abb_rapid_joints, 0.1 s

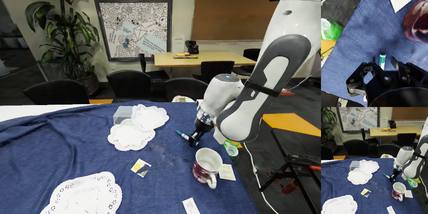R joints -16 45 -2 -128 4 182 5, 512 -180 21, 14 -7 -99, 45 89 1, 56. Camera 536 261 503, 27 -78 -56, -95 -32 -1
MoveAbsJ [-16.3,45.0,-2.1,-128.1,3.6,182.1,4.7], vmax, fine, tool0;
g_MoveTo 55.6;

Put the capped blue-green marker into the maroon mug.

MoveAbsJ [-16.2,46.3,-2.2,-127.3,3.4,183.6,4.5], vmax, fine, tool0;
g_MoveTo 46.2;
